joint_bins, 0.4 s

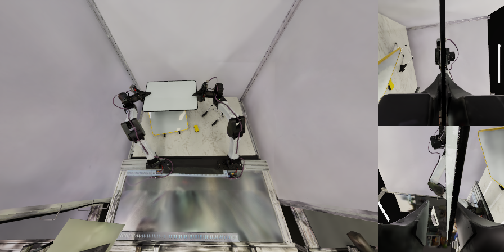R joints 15 121 107 17 -67 87, 447 -5 353, 11 99 5, 11 3 -99, 39. L joints 26 117 96 41 77 -104, 491 357 348, 63 -78 8, -11 1 99, 4. Camera -165 16 949, 50 2 -86, 1 -100 -2

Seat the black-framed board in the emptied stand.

130 131 134 124 129 128 0 128 127 126 128 127 128 0
